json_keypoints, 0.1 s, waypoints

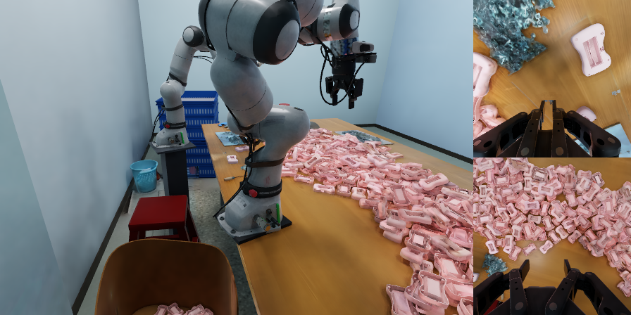R 340 -469 359, 18 0 -98, -2 -100 0, 70. L 286 41 51, 19 18 -97, -67 75 0, 17. Camera -464 -1113 527, 46 81 -36, 87 -49 0
{"right": {"points": [318.5, -468.3, 477.2, 340.8, -423.8, 359.2, 339.2, -513.6, 359.2]}, "left": {"points": [263.1, 20.4, 167.2, 273.9, 55.3, 51.4, 298.7, 27.5, 51.3]}}

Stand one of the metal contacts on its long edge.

{"right": {"points": [318.6, -468.5, 477.2, 340.3, -423.8, 359.1, 338.4, -514.0, 359.0]}, "left": {"points": [296.8, 73.2, 188.4, 285.7, 75.1, 68.5, 300.5, 61.4, 68.7]}}
